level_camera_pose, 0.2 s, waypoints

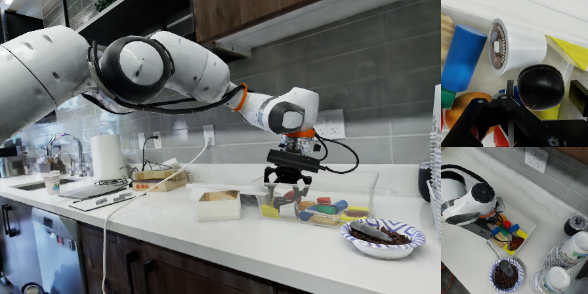R 172 237 795, -22 95 21, -90 -28 32, 66. Camera 279, -1 6 100, 100 10 0
R543559449478595521410472532066

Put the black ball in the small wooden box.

R543562450480595522409473533066
